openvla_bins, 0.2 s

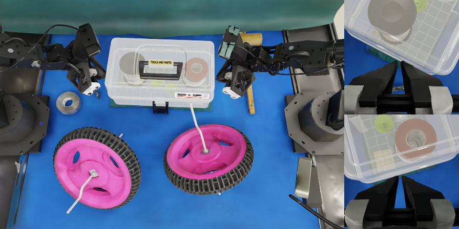R 138 -110 777, -55 11 83, 33 -88 33, 4. L -201 -122 784, 54 6 84, 40 85 -33, 4. Camera 805, -1 -35 -93

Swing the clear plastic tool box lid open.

125 128 129 128 128 127 15 131 128 128 129 129 129 12
